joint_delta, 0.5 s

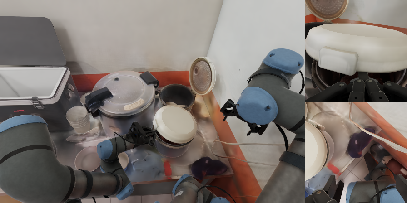R joints 46 -125 92 -62 -90 2, 242 -353 490, 6 -6 -100, -72 -69 -1, 88. L joints 32 -81 145 -224 -91 0, 381 -69 251, 48 -81 -34, -86 -51 0, 0. Camera -81 -9 999, 68 -5 -73, -5 -100 1

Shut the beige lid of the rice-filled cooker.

L483416421674517494500
